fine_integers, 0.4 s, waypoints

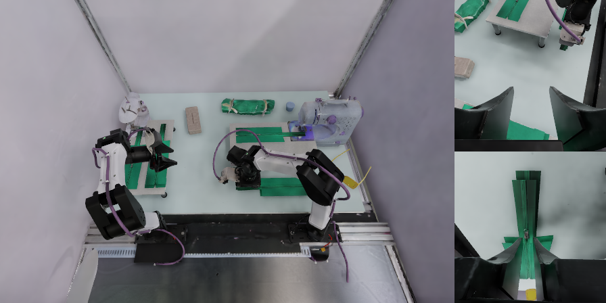R 201 -79 34, 0 5 -100, 100 2 0, 16. L 246 246 211, 33 -88 -34, -94 -35 1, 54. Camera -183 19 958, 51 2 -86, 0 -100 -2
20069,-7876,3377,-21786,-22162,-521,1617,24635,24561,21139,17690,-12135,12261,5386

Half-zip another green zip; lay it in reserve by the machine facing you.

19721,-8281,2069,-21751,-22213,-340,1646,24626,24537,21146,17700,-12140,12249,5388
